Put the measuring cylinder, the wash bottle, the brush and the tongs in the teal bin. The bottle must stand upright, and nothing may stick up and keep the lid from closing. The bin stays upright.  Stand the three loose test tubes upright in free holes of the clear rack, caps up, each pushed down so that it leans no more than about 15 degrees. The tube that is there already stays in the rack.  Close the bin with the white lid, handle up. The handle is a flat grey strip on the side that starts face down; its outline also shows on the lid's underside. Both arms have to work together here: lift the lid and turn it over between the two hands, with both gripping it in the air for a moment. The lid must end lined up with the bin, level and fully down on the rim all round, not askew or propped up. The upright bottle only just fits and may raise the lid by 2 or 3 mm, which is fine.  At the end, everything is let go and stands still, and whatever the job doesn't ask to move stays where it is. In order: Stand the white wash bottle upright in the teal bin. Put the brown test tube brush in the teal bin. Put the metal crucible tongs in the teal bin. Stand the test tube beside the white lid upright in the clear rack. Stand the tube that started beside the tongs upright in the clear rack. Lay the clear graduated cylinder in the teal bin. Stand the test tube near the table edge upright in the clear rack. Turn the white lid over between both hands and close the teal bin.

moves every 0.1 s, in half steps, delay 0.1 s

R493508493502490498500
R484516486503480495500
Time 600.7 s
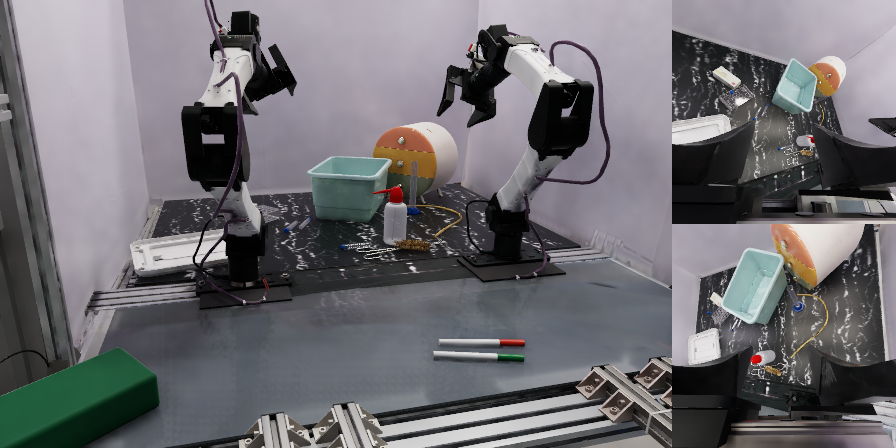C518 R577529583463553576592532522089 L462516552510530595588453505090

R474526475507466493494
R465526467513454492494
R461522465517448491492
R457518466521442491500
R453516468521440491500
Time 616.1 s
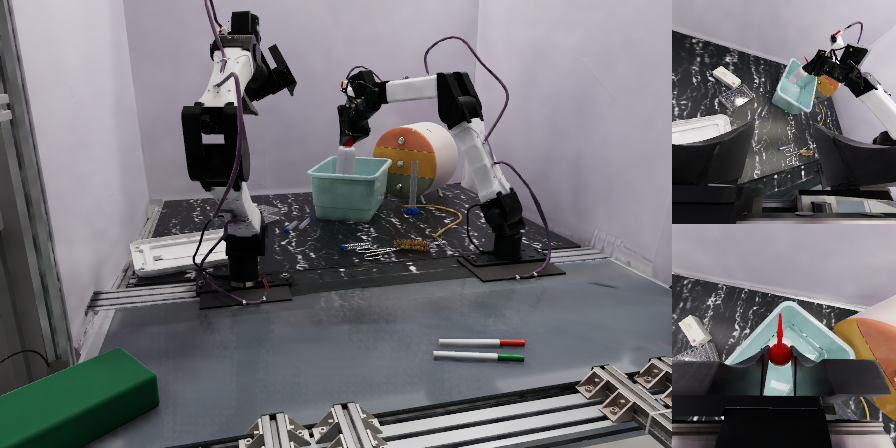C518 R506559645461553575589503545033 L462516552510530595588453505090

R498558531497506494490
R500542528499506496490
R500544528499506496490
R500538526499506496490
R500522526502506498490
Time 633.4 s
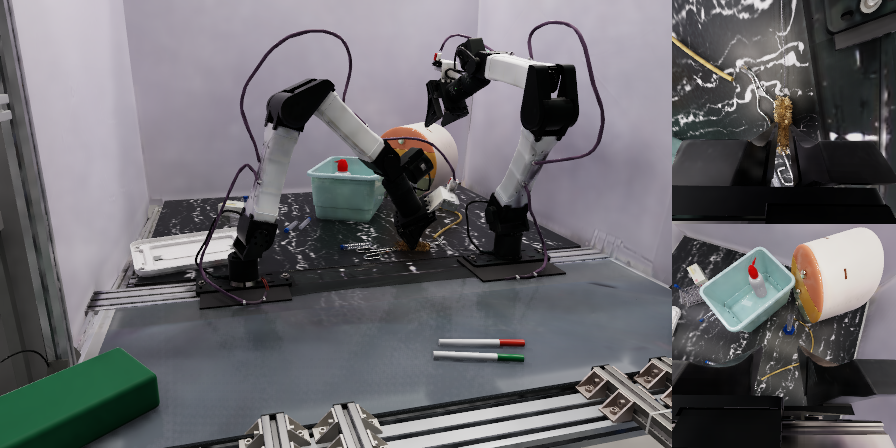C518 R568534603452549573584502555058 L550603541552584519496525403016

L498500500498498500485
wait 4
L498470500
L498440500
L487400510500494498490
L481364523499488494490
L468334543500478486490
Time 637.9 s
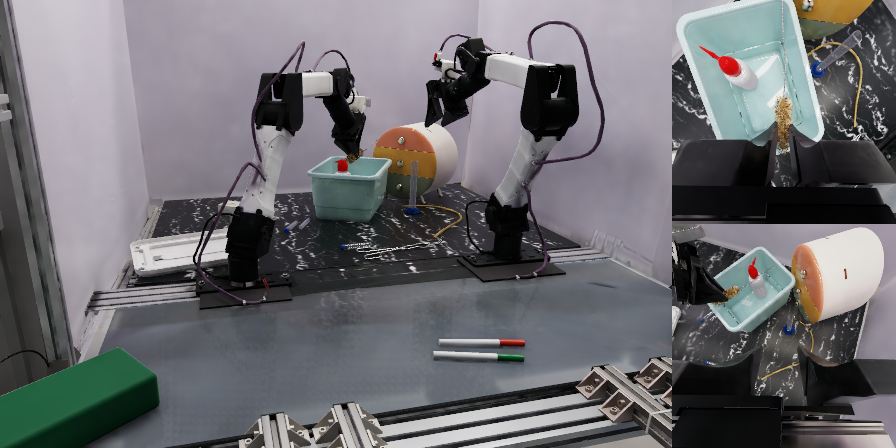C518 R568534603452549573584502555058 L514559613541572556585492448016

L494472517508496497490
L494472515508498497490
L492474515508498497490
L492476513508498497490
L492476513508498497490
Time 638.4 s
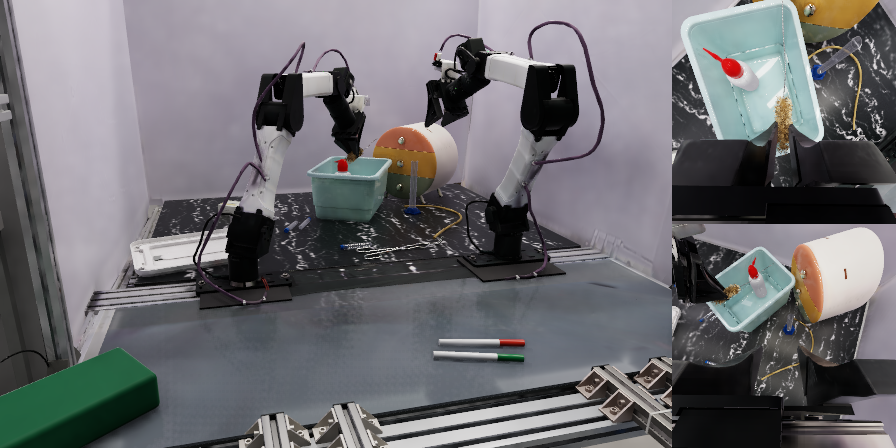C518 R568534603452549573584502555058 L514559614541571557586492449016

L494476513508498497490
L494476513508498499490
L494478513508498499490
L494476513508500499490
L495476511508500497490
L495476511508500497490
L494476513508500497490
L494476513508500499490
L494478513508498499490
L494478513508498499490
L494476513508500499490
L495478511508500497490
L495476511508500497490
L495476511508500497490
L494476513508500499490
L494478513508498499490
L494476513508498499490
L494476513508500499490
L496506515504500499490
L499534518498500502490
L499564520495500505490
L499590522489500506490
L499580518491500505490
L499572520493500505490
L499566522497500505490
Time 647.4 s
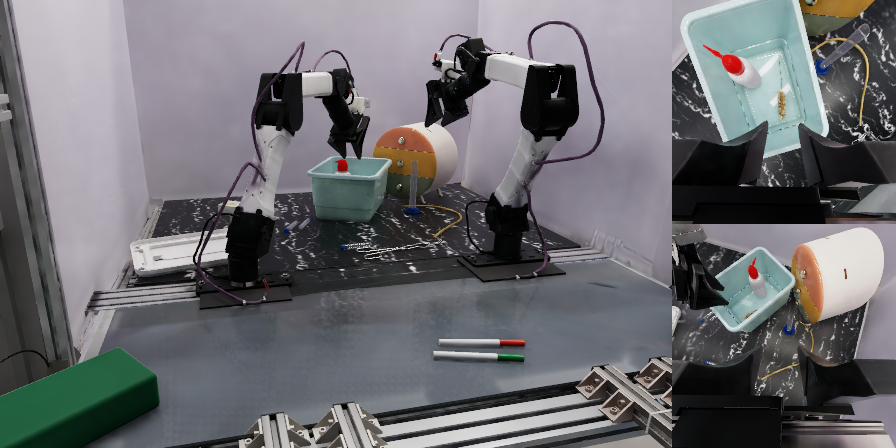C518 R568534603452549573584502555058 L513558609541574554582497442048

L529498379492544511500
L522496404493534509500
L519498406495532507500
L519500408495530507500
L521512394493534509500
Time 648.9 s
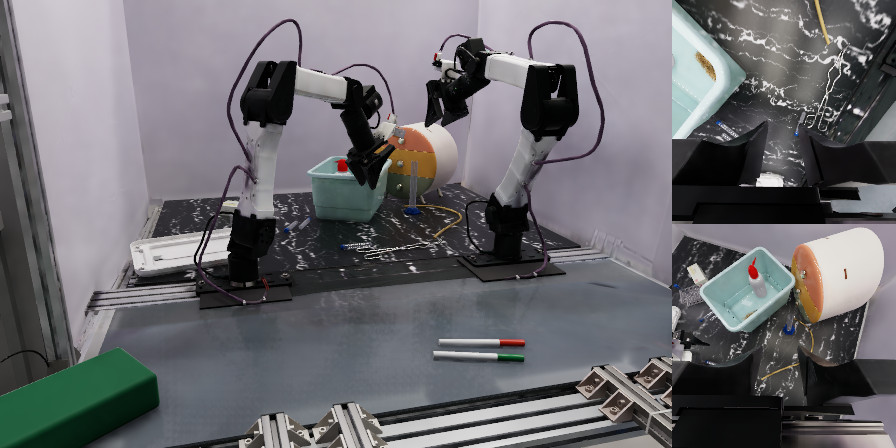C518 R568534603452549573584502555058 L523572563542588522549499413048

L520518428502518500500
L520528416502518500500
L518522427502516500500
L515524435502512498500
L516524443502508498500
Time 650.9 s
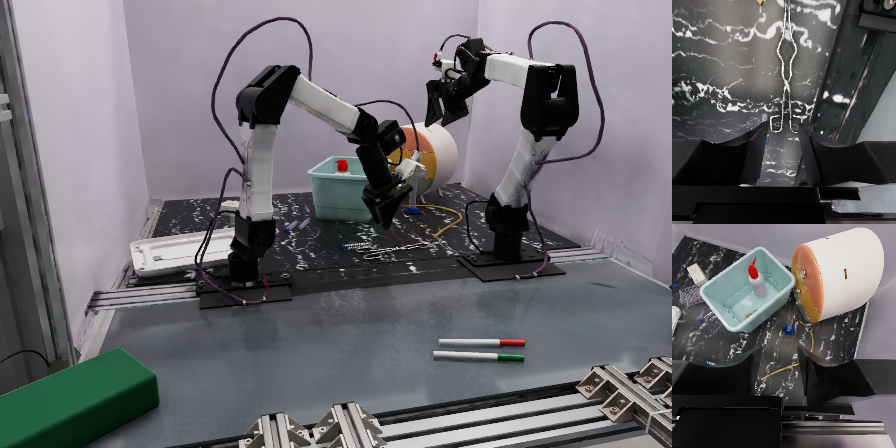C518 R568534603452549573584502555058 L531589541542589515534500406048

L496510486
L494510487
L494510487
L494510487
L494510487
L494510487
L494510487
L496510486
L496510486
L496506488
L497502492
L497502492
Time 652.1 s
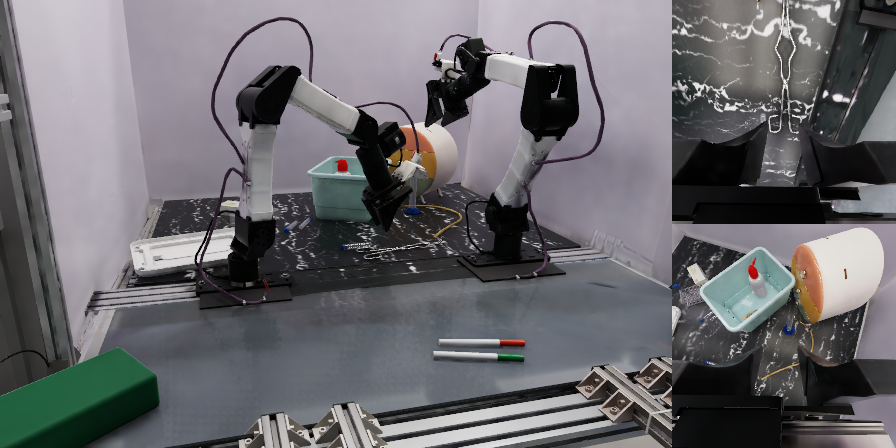C518 R568534603452549573584502555058 L530590540542590514534499406048

L497502492
L497502492
L497502492
L497502494
L499498496
L502496498
L502494500
L502494500
L502494500
L506516501
L513538504
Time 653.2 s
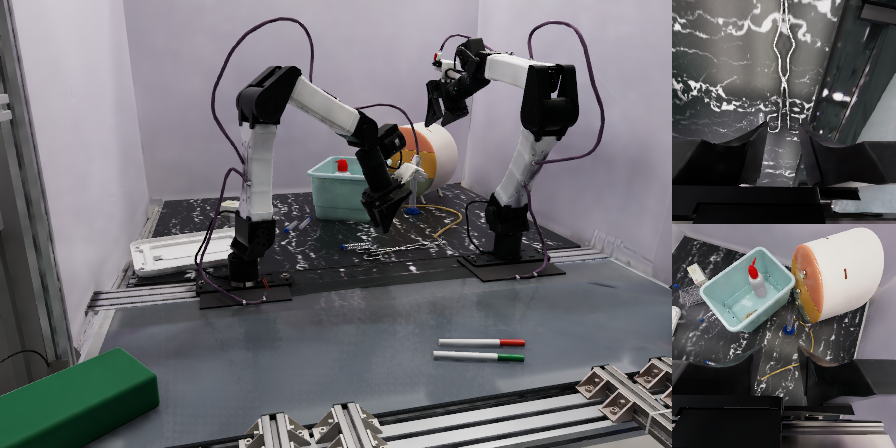C518 R568534603452549573584502555058 L530592540542590514534499406048

L517558504
L517564506
L517562508
L513542508
L513532508
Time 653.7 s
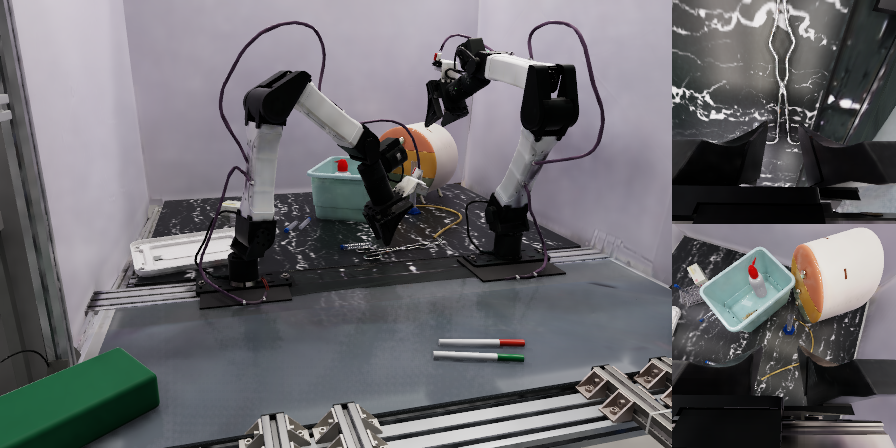C518 R568534603452549573584502555058 L532601540541590513534499406048

L511528506
L509530505
L505528503
L504528501
L504526501
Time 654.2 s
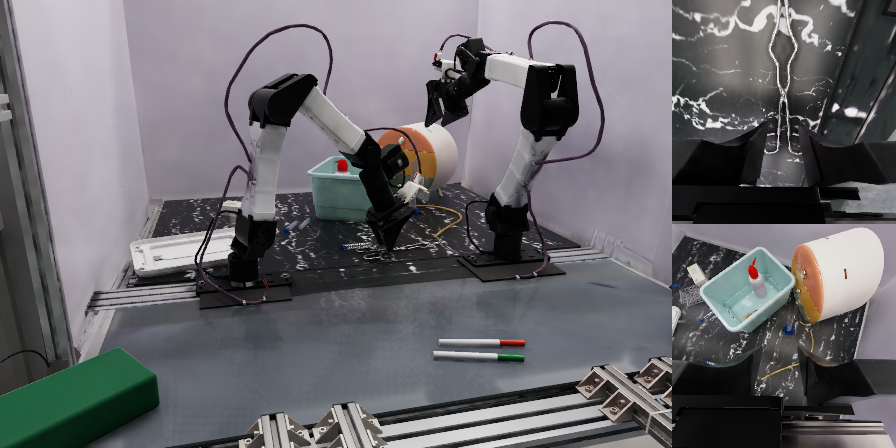C518 R568534603452549573584502555058 L533604541543589514534499406048

L502530500
L502532500
L500526500
L500520500
L500516500
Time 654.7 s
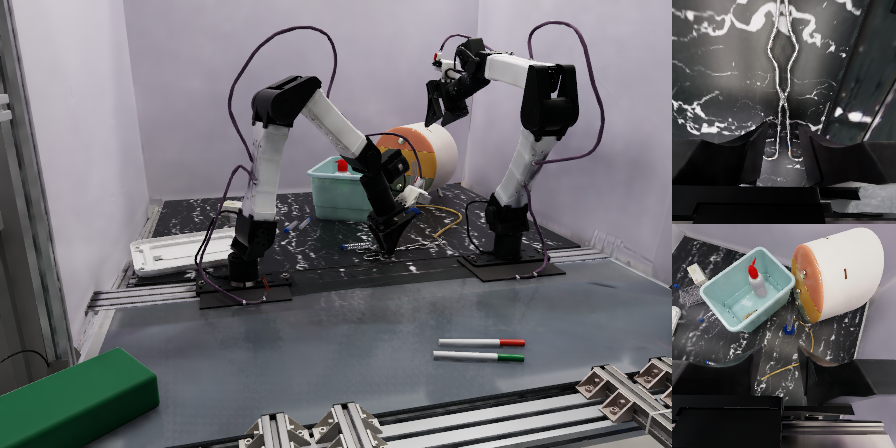C518 R568534603452549573584502555058 L534606541543589515534499406048

L498516498
L496516499
L496516499
L496516499
L496516499
L496516499
L496516499
L496516499499500504460
L495516497499500504460
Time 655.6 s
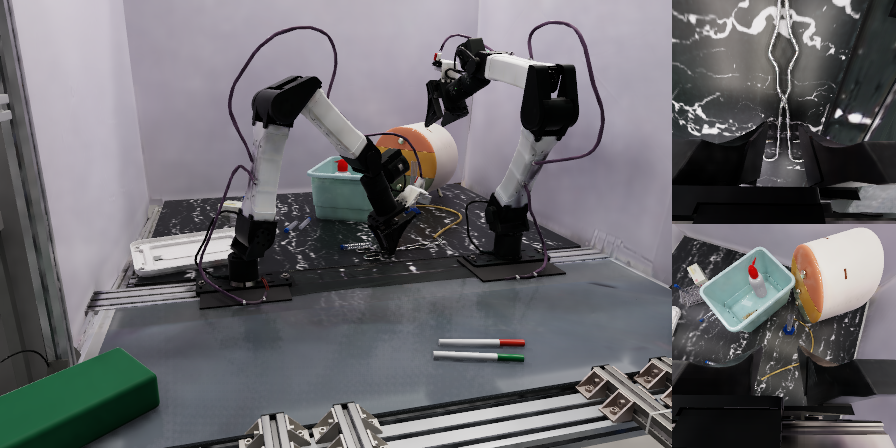C518 R568534603452549573584502555058 L535606541545588514534498406025

L494516499499500504463
L490516497499500506488
L490516497499500506488
L490516497499500506488
L490516499499500506490
L490516499499500506490
L490516497499500506490
L490516497499500506490
L490516499499500506490
L490516497499500506490
L490516497499500506490
L490516499499500506490
L490484499499500506490
L492454499499500506490
L489414508501498506490
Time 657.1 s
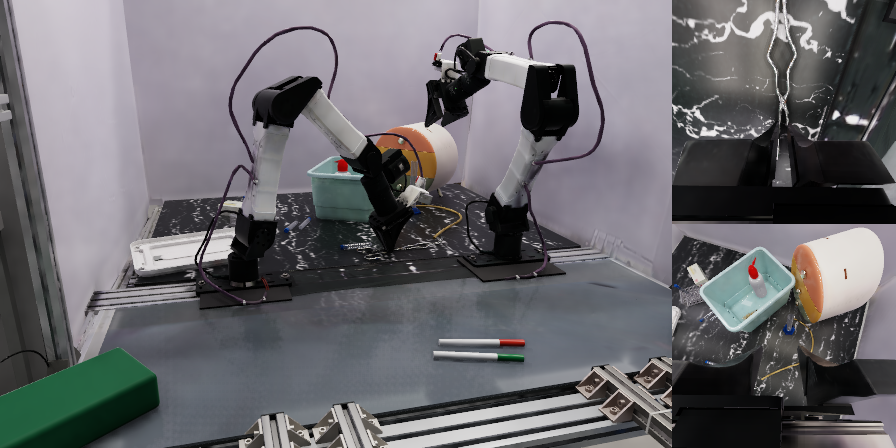C518 R568534603452549573584502555058 L534605541543589514534498406013

L490376516503496504490
L488344542507486495490
L483324563512480486490
L479362553510480488490
L470368561510476488490
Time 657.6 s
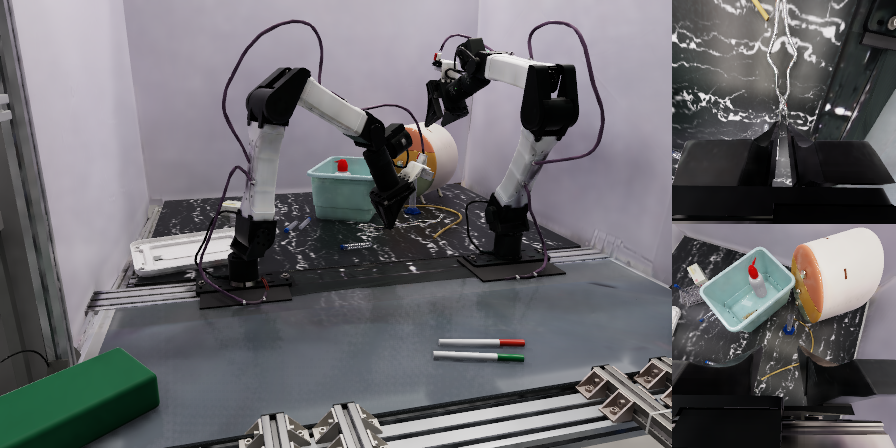C518 R568534603452549573584502555058 L534585549544587521541501409013

L466372561509474491490
L463360582512468486490
L470380573512472486490
L467386578514470484490
L466412570510472488490
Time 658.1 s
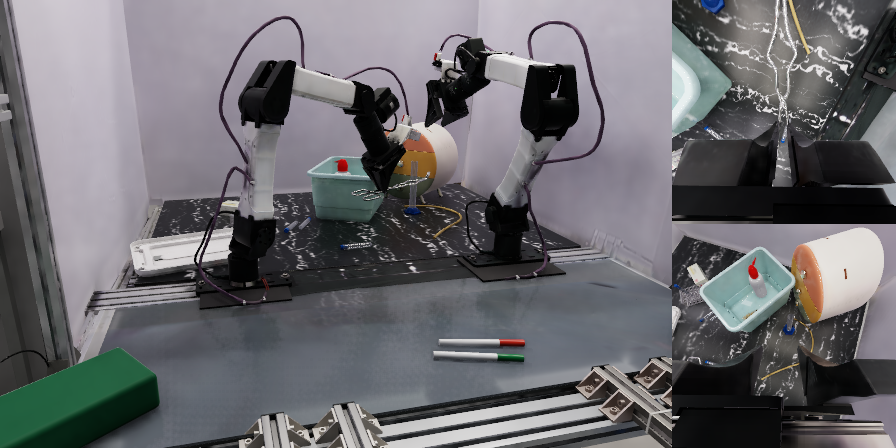C518 R568534603452549573584502555058 L530570561544584532554503416013

L465414582512470486490
L467420594514468484490
L472442573510476488490
L474454572510476488490
L475454578512476486490
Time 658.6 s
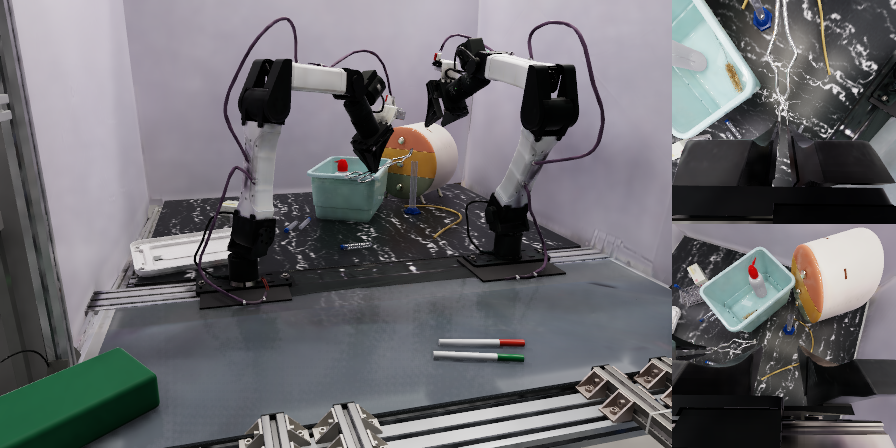C518 R568534603452549573584502555058 L525561574543580542567503426013

L473448593516472484490
L478446586518474483490
L481444592522474483490
L483440593522476483490
L481438608523472480490
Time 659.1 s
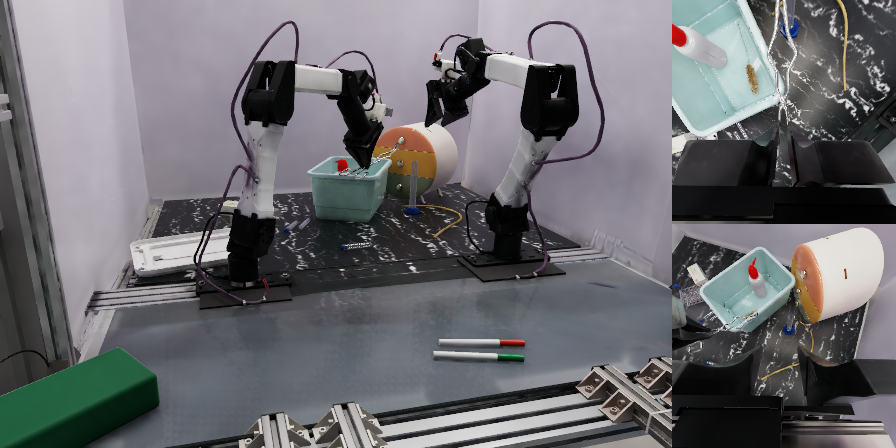C518 R568534603452549573584502555058 L521561586539577550577502436013

L481440596524476482490
L479442596524476482490
L481440592522478483490
L483436595524478482490
L481438590522478485490
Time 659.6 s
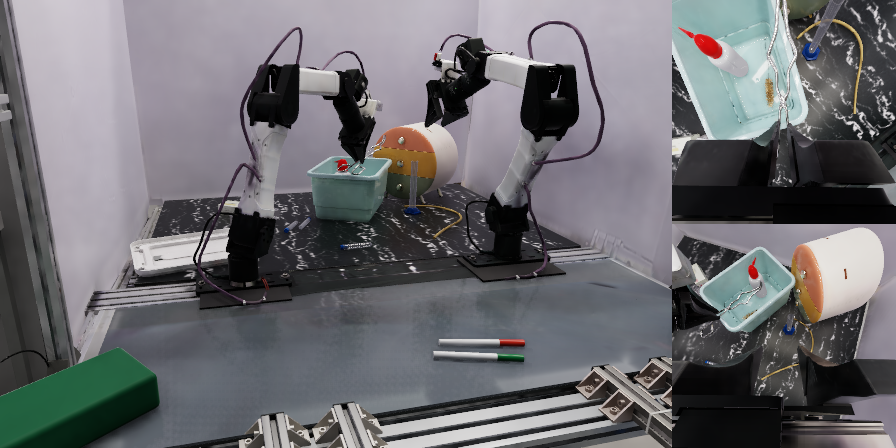C518 R568534603452549573584502555058 L517559603536572559585501448013

L481444567520484487490
L486442557518486487490
L487444552518488487490
L489442552519490489490
L487444548519490489490
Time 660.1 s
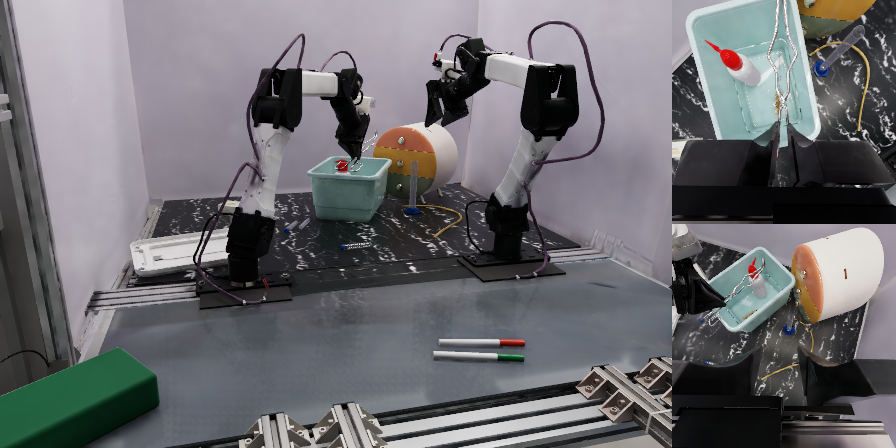C518 R568534603452549573584502555058 L515559610534570563588500453013

L488446544519490489490
L488444542519490489490
L488442544519490489490
L488442544519492491490
L489442538519492491490
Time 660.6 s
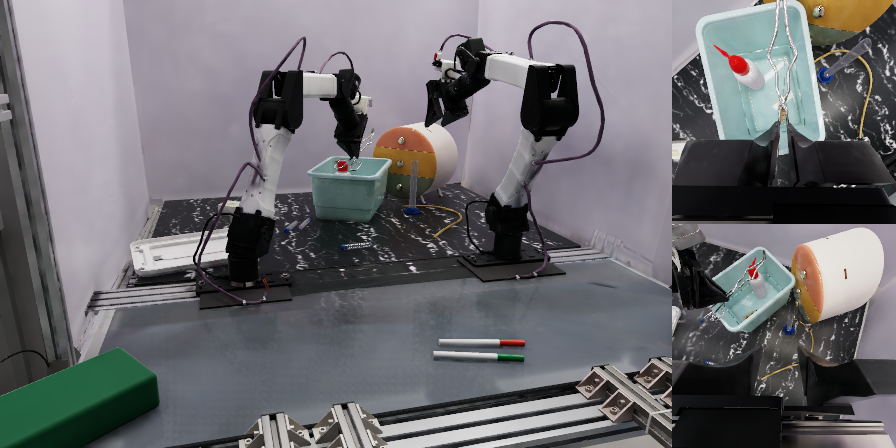C518 R568534603452549573584502555058 L514559614533569565590499456013

L490444532517494491490
L494444525517494491490
L494444525517496491490
L494446525517496491490
L494446525517496493490
L493446523515496494490
L493446523515496494490
L493446523515496494490
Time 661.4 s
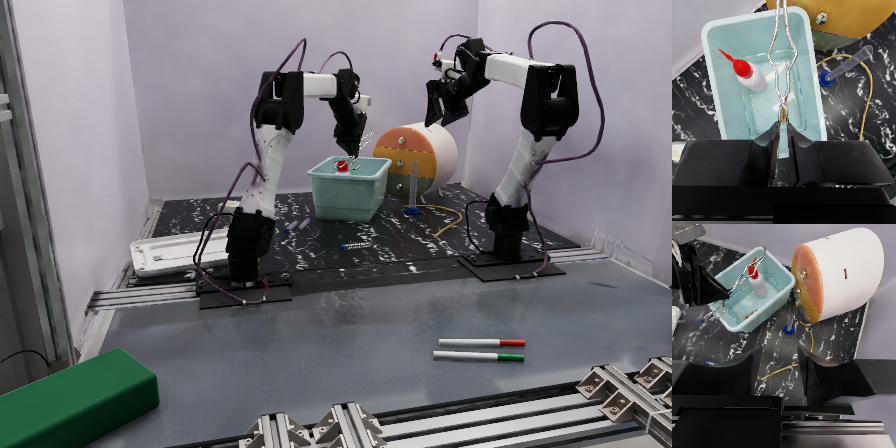C518 R568534603452549573584502555058 L514558615532568566590499456013

L491450522515496494490
L491450520515496494490
L492454517513496494490
L494458515511496494490
L494458515511496494490
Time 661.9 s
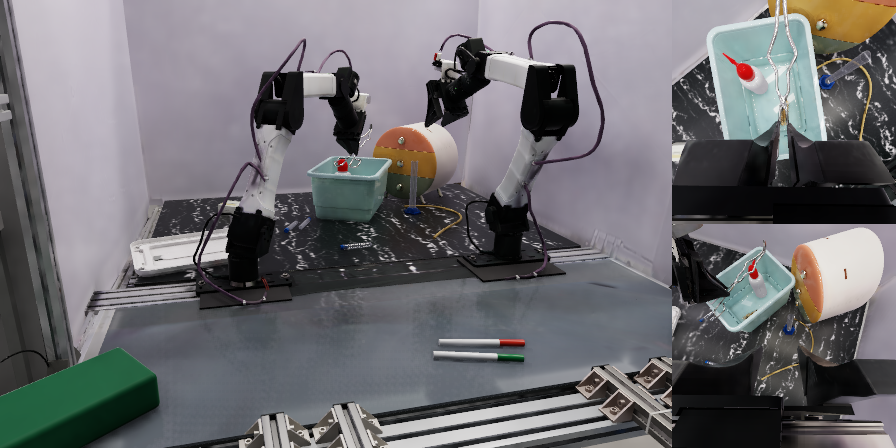C518 R568534603452549573584502555058 L514557615532567567590499457013

L494458515511498494490
L494462513511498494490
L494466513511498494490
L495466511510498497490
L495466511510498497490
L495466511510498497490
L495466511510498497490
L495466511510498497490
L495466511510498497490
L495466511510498497490
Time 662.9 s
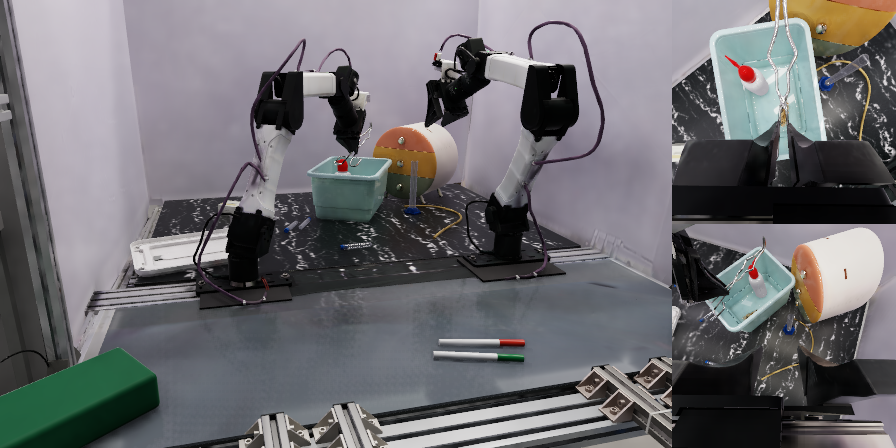C518 R568534603452549573584502555058 L514556616533566567590499457013

L495468511510498497490
L495476507508498497490
L495484505506498497490
L496486503
L498486502
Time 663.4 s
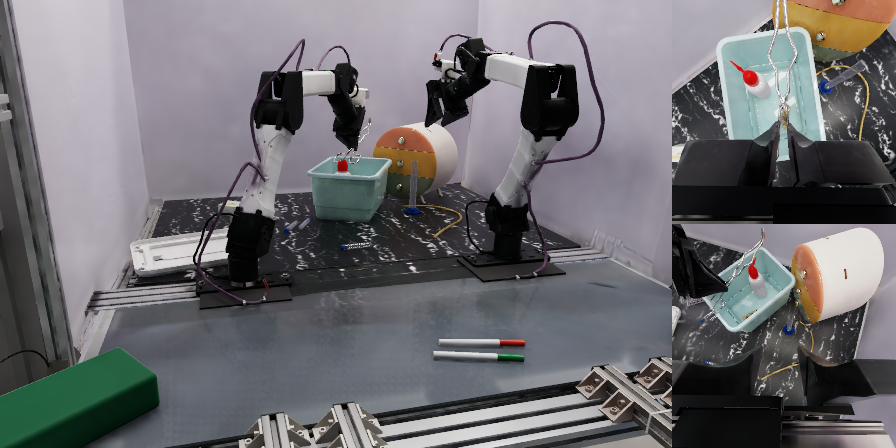C518 R568534603452549573584502555058 L513554617533564569591499458013

L498486500
L498486500
L501514504500500500490
L501542508494500503490
L503572510490500503490
L504602512485500506490
L501600508485500506490
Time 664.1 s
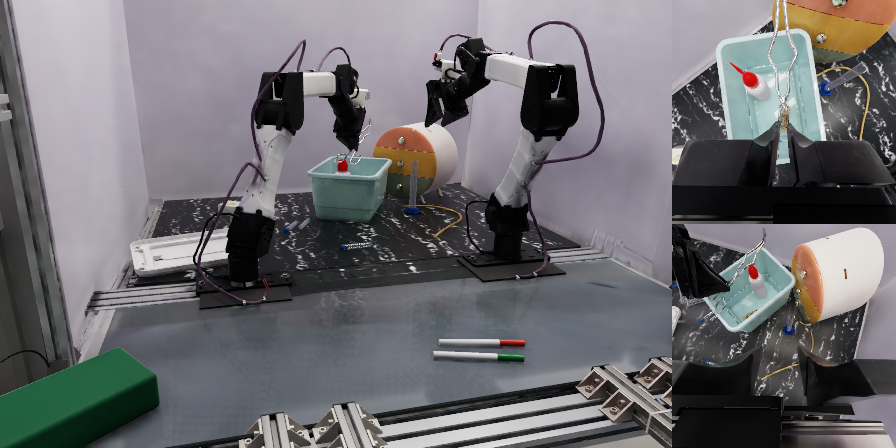C518 R568534603452549573584502555058 L514560619532566568591499458013

L501604506483500509490
L501602506483500507490
L501580506487500506490
L501592504485500506490
L501598504483500507490
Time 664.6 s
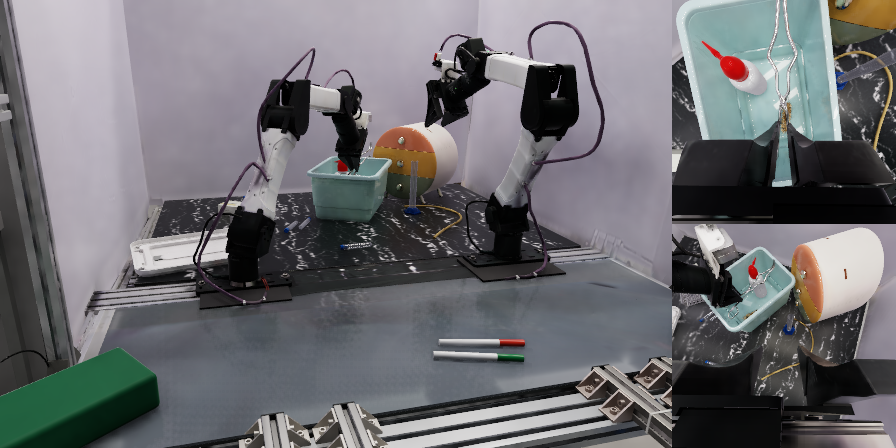C518 R568534603452549573584502555058 L515575620529573562591500458013

L500582502487500506490
L500582502487500506490
L500572500489500506490
L500564502490500503490
L500550500492500503490
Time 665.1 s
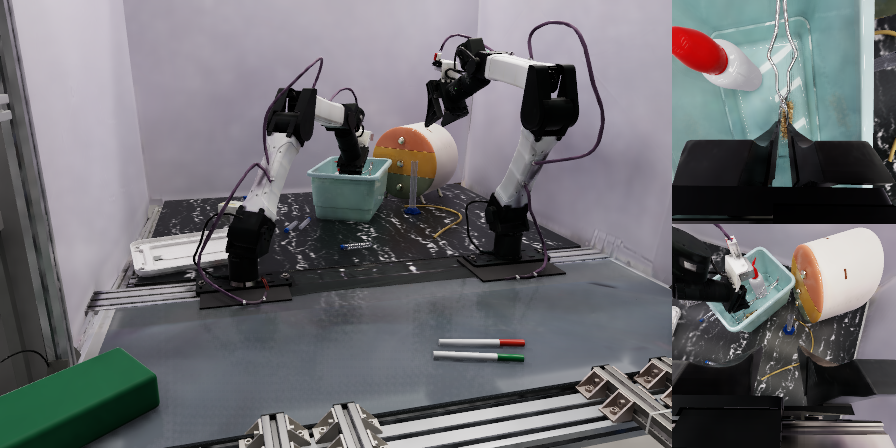C518 R568534603452549573584502555058 L515587621526578557591500458013

L500544500492500503490
L500538500492500503490
L500534502494500503490
L500524502
L500522500
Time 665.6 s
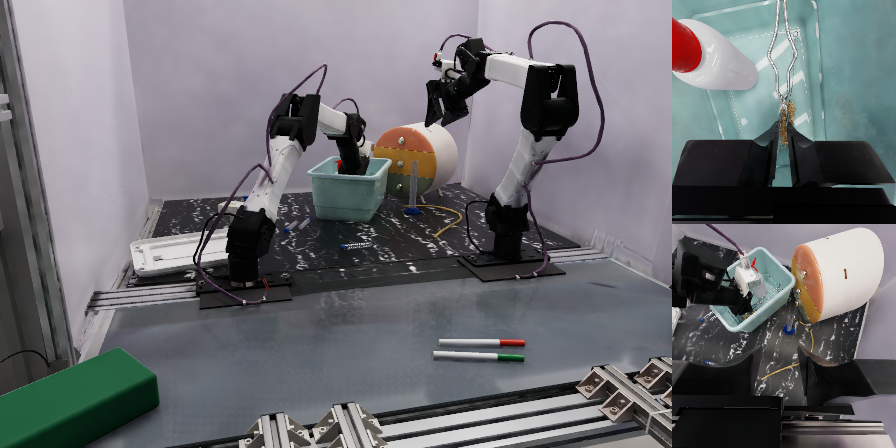C518 R568534603452549573584502555058 L515593622525580554591500458013

L500518500496500501490
L500520502
L500526502
L500526500494500503490
L500518500
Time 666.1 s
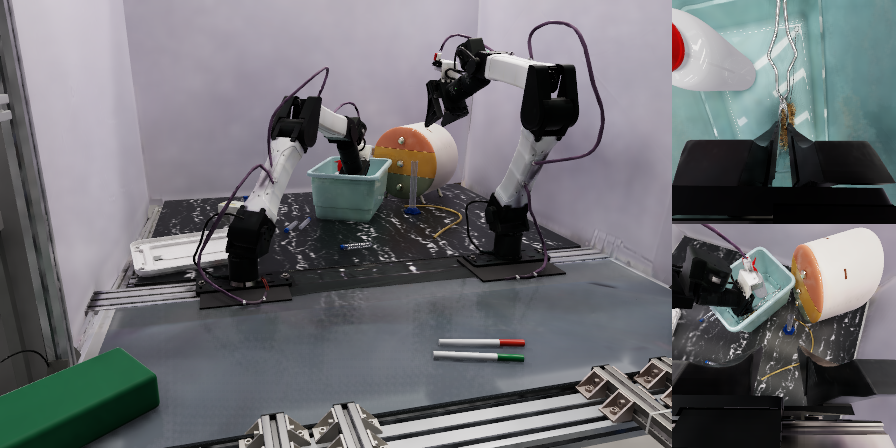C518 R568534603452549573584502555058 L516596622525581553591500458013

L500512500
L497508494496500501524
L495508493496500501524
L495508493496500501522
L495508493
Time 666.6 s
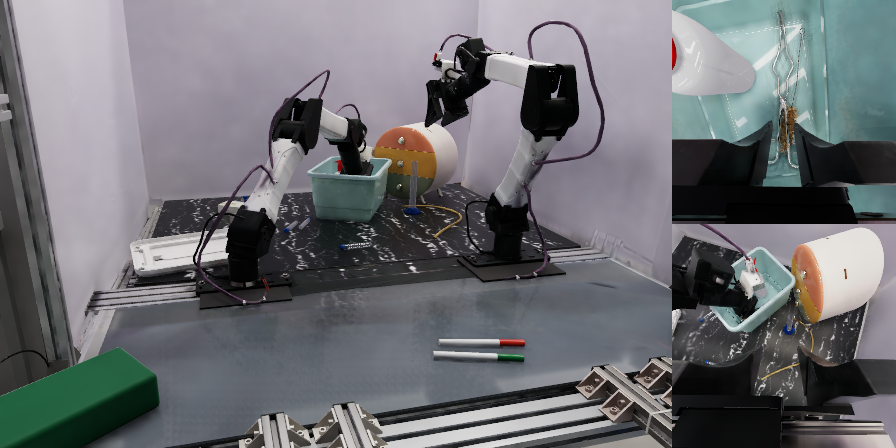C518 R568534603452549573584502555058 L516596623525581554591500458035

L497508492
L497508492
L497508490
L497508490
L497508492
L497508492
L497508490
L497508490
L497508492
L497508492
L497508490
L497508492
L497508492
L497508492
L497508492
L497508490
L497508490
L497508490
L497508490
L497508490
L497508492
L497508492
L497508492
L499508490
L499508490
L499508490
L499508490
L499508492
L499506492
L499504494
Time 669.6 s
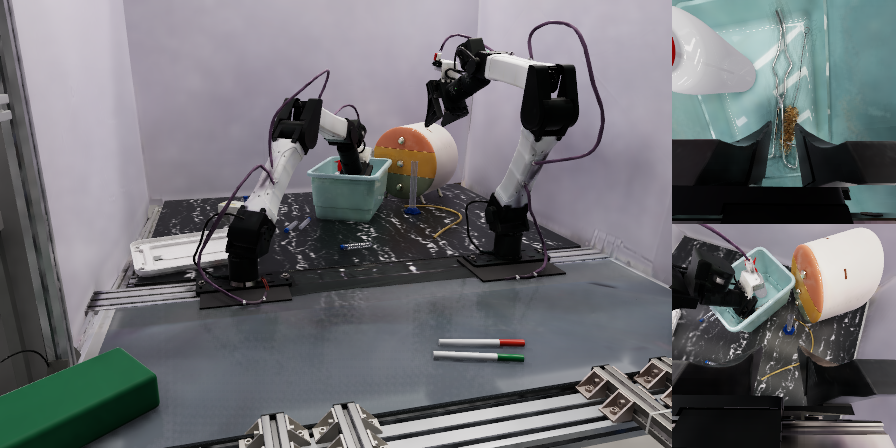C518 R568534603452549573584502555058 L515597623524581553591500459035

L499502494
L497470490504500499500
L496438488508500497500
L493390483517500493500
L496334486527500488500
L499346492527500488500
